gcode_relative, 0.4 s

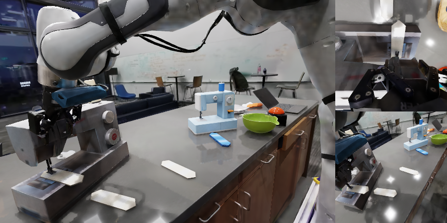R 606 444 236, 28 15 -95, -45 89 1, 72. Camera 31 491 414, 74 -63 -25, -66 -75 -7

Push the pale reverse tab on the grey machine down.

G91 G1 X2.3 Y1.0 Z-66.8 A0.7 B-0.9 C0.2 S79.0
